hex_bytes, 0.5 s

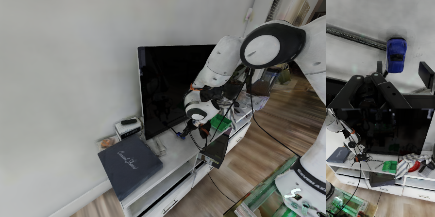R 165 617 653, -37 89 27, -52 4 -85, 58. Camera 670, 2 53 85, 100 -3 0

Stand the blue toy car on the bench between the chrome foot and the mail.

80C7FA852800800800566
